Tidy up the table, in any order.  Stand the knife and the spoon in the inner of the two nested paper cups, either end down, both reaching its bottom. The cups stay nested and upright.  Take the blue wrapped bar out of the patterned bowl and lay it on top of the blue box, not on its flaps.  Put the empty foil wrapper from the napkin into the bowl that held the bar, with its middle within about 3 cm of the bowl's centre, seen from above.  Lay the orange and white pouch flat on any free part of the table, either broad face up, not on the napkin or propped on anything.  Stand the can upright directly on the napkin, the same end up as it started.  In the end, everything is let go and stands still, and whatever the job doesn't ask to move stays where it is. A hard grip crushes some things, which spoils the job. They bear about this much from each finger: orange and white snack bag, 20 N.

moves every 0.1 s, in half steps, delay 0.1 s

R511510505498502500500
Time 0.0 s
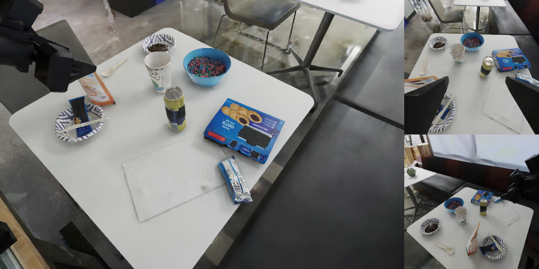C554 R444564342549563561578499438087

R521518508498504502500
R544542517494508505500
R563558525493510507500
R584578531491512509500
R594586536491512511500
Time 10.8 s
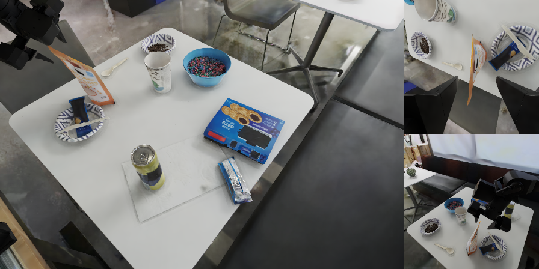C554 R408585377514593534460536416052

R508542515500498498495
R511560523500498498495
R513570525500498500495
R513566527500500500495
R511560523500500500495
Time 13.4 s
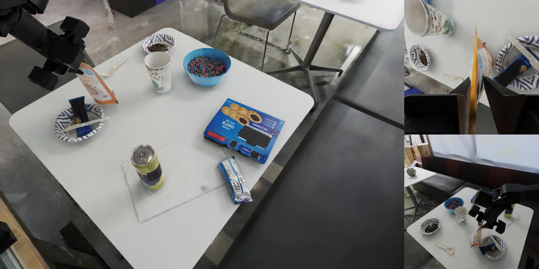C554 R423595372524590537453544424017

R627472446519540486500
R638492471517540486500
R641506487516538484500
R637526505516532482500
R630536516516528482500
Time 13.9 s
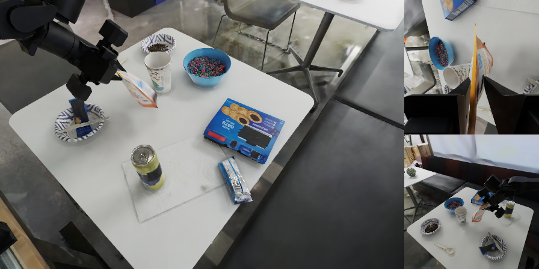C554 R457595366548579538439561449017

R611540520513522487500
R593536522511518489500
R568534517507514491500
R550528513507510491500
R525522507504504496500
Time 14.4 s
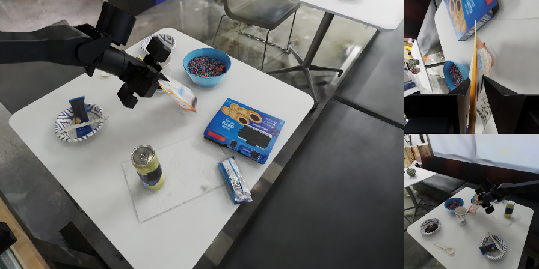C554 R478606371560571537439571463017

R508522503
R502512498
hold
hold
hold
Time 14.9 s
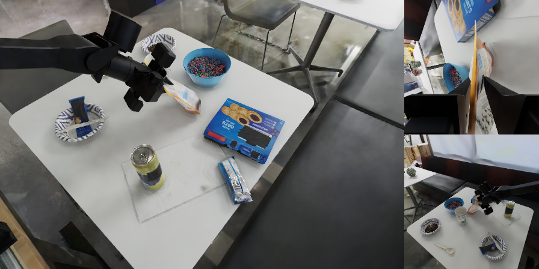C554 R479608371561571537439571464017

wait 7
R487504495498500502514
R476508486498500504514
R453516473495500509514
R433526461493500513500
R429544461488500519508
R436554463486500524500
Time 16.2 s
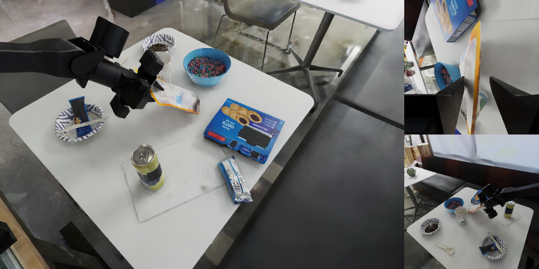C554 R466614363553579532432561460039

R444558470486500524505
R453558475486500522500
R464554480488500519500
R468556483488498519500
R474554487490500519500
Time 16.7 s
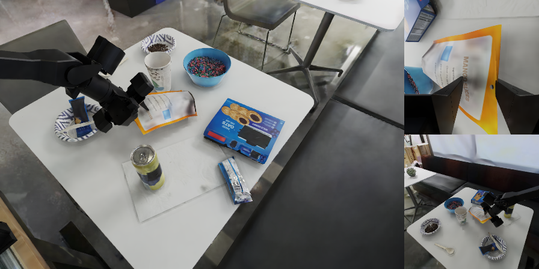C554 R455627357537590523423544454043

R477552488488500519500
R470542483492500515500
R464528482493500511500
R468516483497500506500
R477504488
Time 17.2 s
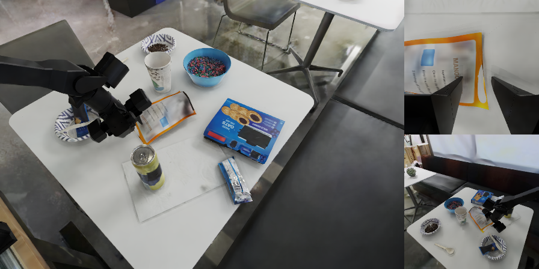C554 R448635353528594517419533452043

R489500493
R496500498
hold
hold
R498486498
R491472495
